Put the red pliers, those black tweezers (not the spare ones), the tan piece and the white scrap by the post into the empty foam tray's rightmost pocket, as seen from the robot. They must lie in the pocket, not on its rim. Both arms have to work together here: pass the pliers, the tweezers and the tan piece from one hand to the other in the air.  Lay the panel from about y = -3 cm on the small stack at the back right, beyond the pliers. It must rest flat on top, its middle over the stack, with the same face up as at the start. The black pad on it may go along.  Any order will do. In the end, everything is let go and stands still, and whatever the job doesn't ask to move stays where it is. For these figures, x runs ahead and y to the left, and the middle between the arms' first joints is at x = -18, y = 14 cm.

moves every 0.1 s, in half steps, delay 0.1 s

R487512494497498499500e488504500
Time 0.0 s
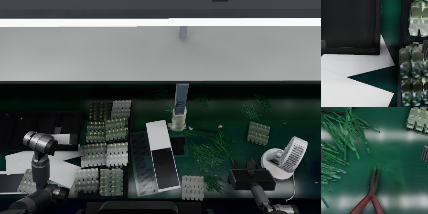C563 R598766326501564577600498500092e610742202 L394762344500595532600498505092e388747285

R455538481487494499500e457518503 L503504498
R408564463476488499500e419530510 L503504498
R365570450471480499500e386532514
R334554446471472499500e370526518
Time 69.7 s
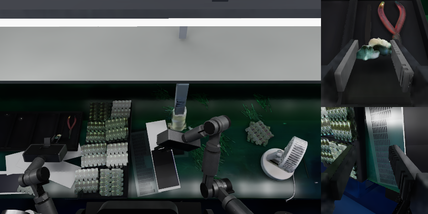C563 R502750330443582500582557500030e553739287 L375775355498561579600501502031e412758241

R524512527482536494500e499496503
R538518538476552491500e497496502
R548522543472564489500e495494503
R556526545469572489500e496494505
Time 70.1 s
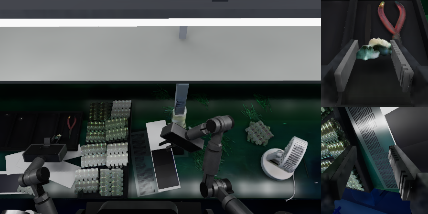C563 R510753337449586505578548460030e552738288 L375775355498561579600501502031e412758241

R561528542468576490500e496494505
R565530537468576490500e496492505
R564528531469572491500e497492507
R560526524471568492500e497494507
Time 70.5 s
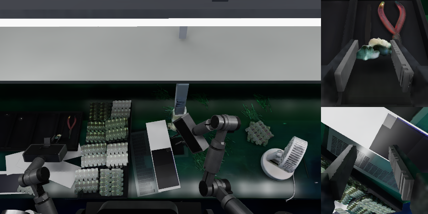C563 R524760345461591510543528414030e552737288 L375775355498561579600501502031e412758241

R552522515477558493500e498496504
R540516508484542493500e498496501
R524510504491524496500e498498501
R508504502496508498500e498498501
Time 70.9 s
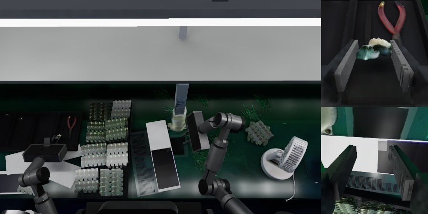C563 R532763347468594509514515402030e551736289 L375775355498561579600501502031e412758241

hold
hold
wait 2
R504504510500506500500e502498503
R516518533494516499500e504492514
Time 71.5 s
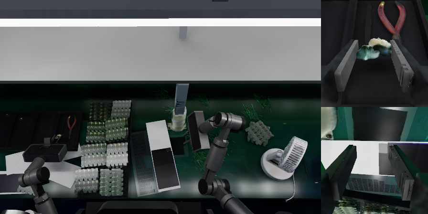C563 R533764348468594510512514402030e551735290 L375775355498561579600501502031e412758241

R529534557490528495500e508482528
R538544576486538492500e513476536
R541548578485542491500e515470543
R539548574486540490500e514470541
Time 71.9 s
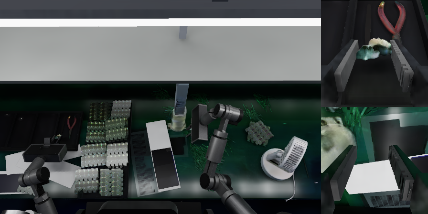C563 R540773362476597508486504401030e553731296 L375775355498561579600501502031e412758241

R533544564489534490500e513470536
R525534548493524493500e511476529
R515518528497514495500e508486516
R505506511e504494507
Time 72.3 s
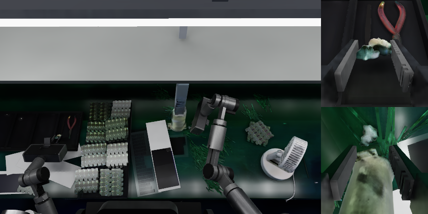C563 R545780372483598506468500405030e555726302 L375775355498561579600501502031e412758241

hold
hold
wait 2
R498510501500504500506 L500512500
R497522502500506500506 L500524500
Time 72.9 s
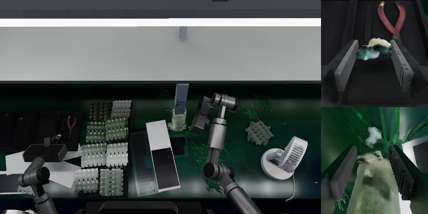C563 R545780373483598507466501406033e556726302 L375775355498560580600501502031e412758240

R495526503500506500500 L500530500
R494528501500508500500 L500528500
R494524501500508500500 L502526499
R496526500 L502526499
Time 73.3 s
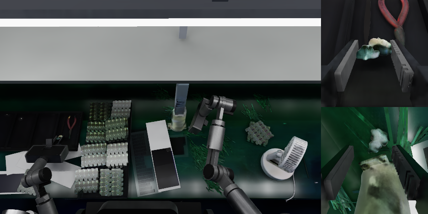C563 R544786373484598508461501408036e555728301 L376781355498561579600500502031e413758238

R498528501 L500526500
R500520500 L500518500
R500514500 L499510498
R500512500 L499508498
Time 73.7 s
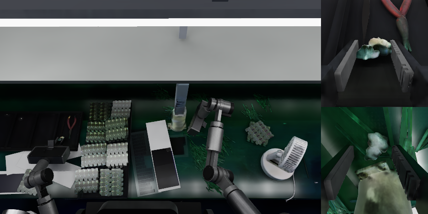C563 R544790374484598508461501408036e555729300 L375785355498561579600500502031e413758237

R499508498500500500464 L500506500500500500514
R500502500500500500464 L500502500500500500508
R500500500500500500474 L500500500500500500505
R501500502500498500481
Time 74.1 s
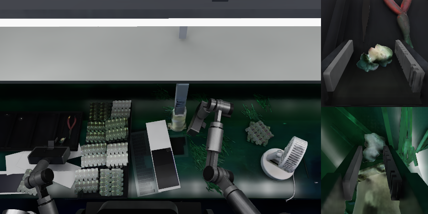C563 R543791373483598508460500408020e556729300 L375786355498561579600500502039e413758236

R501500502500498500481
R501500502500500500481
hold
R500488500 L499488498
R500476500 L501476497
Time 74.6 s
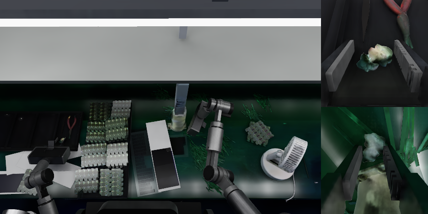C563 R544791373483598507461500408020e556728300 L376785355499561579600500501039e413758237

R500476500 L501476497
R505476497 L501476497500500500513
R509476492 L499476498500500500513
R510476494 L498474501500500500506
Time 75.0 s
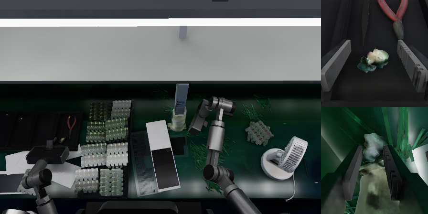C563 R545785373483598507460500408020e556728301 L376780354499561579600500501051e413758238

R510476494 L500474500
R512474493 L500474500
R508482495 L500482500
R503492498 L500492500
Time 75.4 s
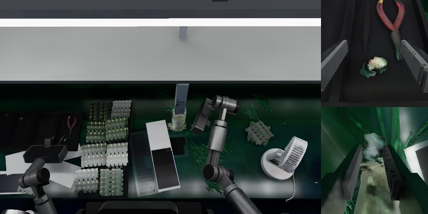C563 R547781372483598508460500408020e555727301 L376776354499561579600500501051e412758240

hold
hold
hold
R497498495501496502490e500504496
R489488483505488504490e499516487
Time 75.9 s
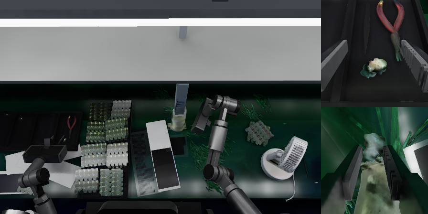C563 R547780371483598508462501408020e555729300 L376775354499561579600500501051e412758240

R479474471511478507490e499526475
R469468454515468509490e501536464
R456460438518458510490e502540458
R448456424520450509490e502540454
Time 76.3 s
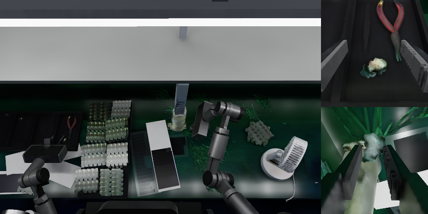C563 R540773362474596513484510402020e555734294 L376775354499561579600500501051e412758240

R446458413521446508490e501538452
R450462413520448506490e503534456
R460472424517458504490e502526466
R475484452510474501490e501516478
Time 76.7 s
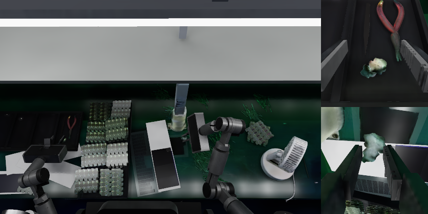C563 R530764345464592516520524405020e556741286 L376775354499561579600500501051e412758240

R490496480503490501490e500504493
hold
hold
hold
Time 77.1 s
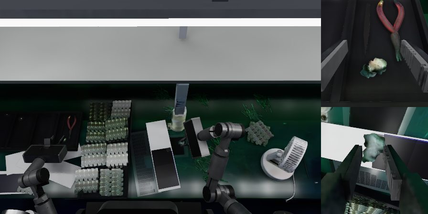C563 R529764343464592515524525406020e556742284 L376775354499561579600500501051e412758240

hold
R496498500503494501490e501500502
R481494500508478502490e505500504
R461490498515460502490e512502509
R447486495523442502490e516502511
R438484487526430505490e520502513
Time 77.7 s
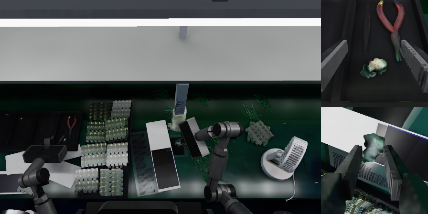C563 R521762342458590514549535420020e558743285 L376775354499561579600500501051e412758240

R434486477528424506490e523502514
R436488469528422506490e524502516
R442490463524426509490e524500516
R450492461522432510490e522502512
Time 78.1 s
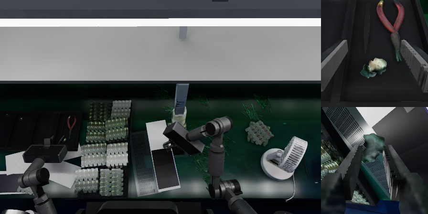C563 R507759336448585504580551467019e563743288 L376775354499561579600500501051e412758240

R461494463518444510490e518502510
R472496470512458509490e514500508
R484498482508474505490e510500505
R496500493503492501490e504500502
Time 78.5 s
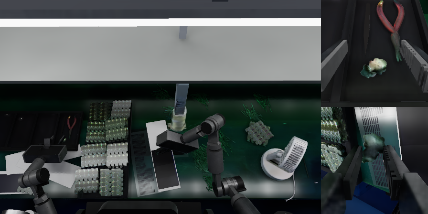C563 R501759329443582494582557500019e566743289 L376775354499561579600500501051e412758240

hold
hold
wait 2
L521498511501506497500e500500504
L578494534502522492500e498502520
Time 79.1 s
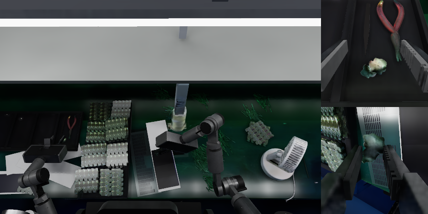C563 R501759329443582494582557500019e566743290 L377775355500561579600499500051e412758242

L653484556504542488500e497502537
L717468560507560484500e498502553
L763452544507576484500e496498569
L788436509509588488500e496494580
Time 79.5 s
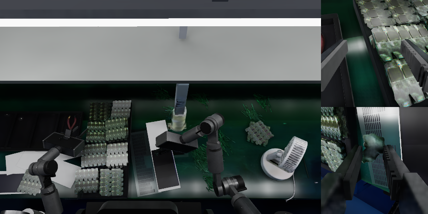C563 R501759329443582494582557500019e566743290 L420769365540556573590490459051e411758252

L790430466509594492500e496490585
L765434422509596499500e497484586
L723446389510592505500e499480581
L674462375511584510500e499480571
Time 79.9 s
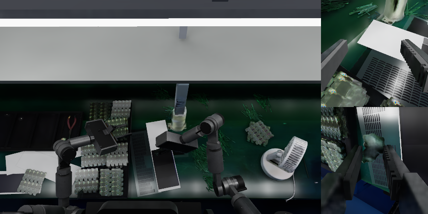C563 R501759329443582494582557500019e566743290 L477756351579552533542493409051e411756268

L622478379509572511500e502480560
L578490402508554509500e501482544
L540496440506532506500e501490525
L512500478502512503500e499496510
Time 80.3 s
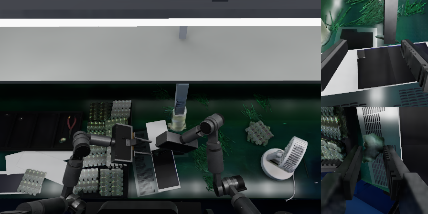C563 R501759329443582494582557500019e566743290 L496753330583556502502500400051e411752278

hold
hold
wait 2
L509508499
L518516498
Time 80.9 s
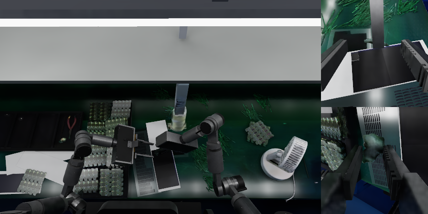C563 R501759329443582494582557500019e566743290 L496754330582557501501500400051e411752278

L521518499
L520520497
L518518498
L518516498
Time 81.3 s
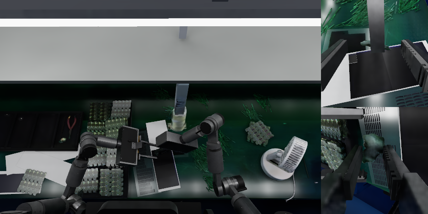C563 R501759329443582494582557500019e566743290 L501758329582557501501500400051e413753277

L512512500
L507508500500500500492
L507506500500500500492
L504502500500500500460
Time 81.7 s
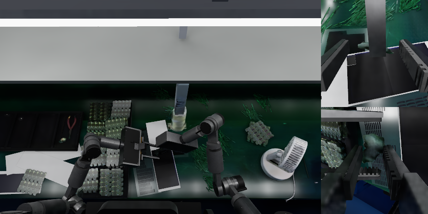C563 R501759329443582494582557500019e566743290 L503760329582557501501500400045e414753276

L503500501500500500460
L500500500500500500465
L500500500500500500472
L500500500500500500472
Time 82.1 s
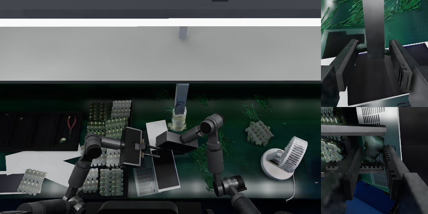C563 R501759330443582494582557500019e566743290 L503760329582557501501500400029e414753276

L500500500500500500472
R500500500500500500516
R500500500500500500516
R500500500500500500512
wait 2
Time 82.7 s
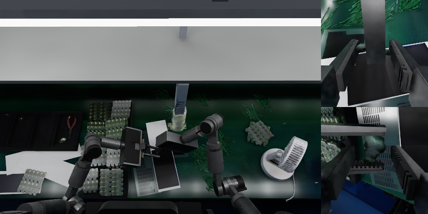C563 R501759330443582494582557500034e566743290 L503760329582557501501500400029e414753276

hold
R500488500500500500506 L493494500
R502476499500500500506 L486488500
R503470501 L484484501
R503470501 L484484501
R503472501 L484484501
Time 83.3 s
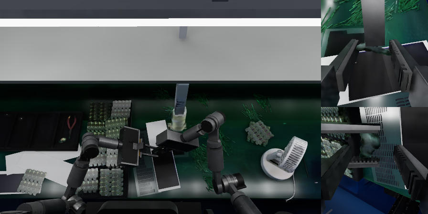C563 R502753330443582495582557500039e565741292 L500757329582557501501500400029e413753277

R503472501 L484486501
R503482501 L491492501
R500494500 L497498499
hold
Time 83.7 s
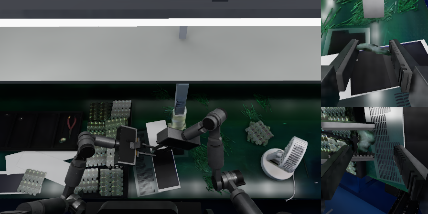C563 R502750330443582495582557500039e564739295 L498755329582557501501500400029e412753277

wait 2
L492498514499492498490e501502494
L473492552499474494490e508508479
L438492597498450489490e515514460
L389500628497428488490e521518440
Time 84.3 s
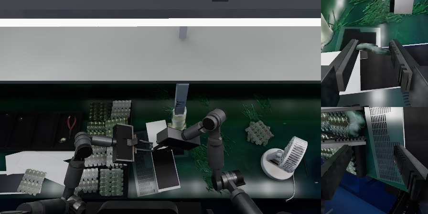C563 R502750330443582495582557500039e564739295 L488754344582553523528498404029e414754271

L329520635494410490490e526518425
L273542616489400493490e531514417
L227564576487396499490e531508414
L202576521486398508490e533504413
